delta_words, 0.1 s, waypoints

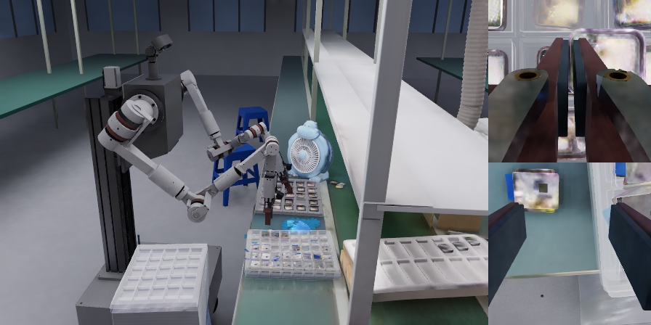R 97 802 1548, -1 100 1, -19 1 -98, 47. L 206 800 1828, 40 91 -5, -11 -1 -99, 3. Camera 866, 0 34 94, 100 0 0

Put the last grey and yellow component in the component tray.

R right 5 down 10 away 25 cw 2 open 1 L right 45 away 15 tipaway 0 close 3
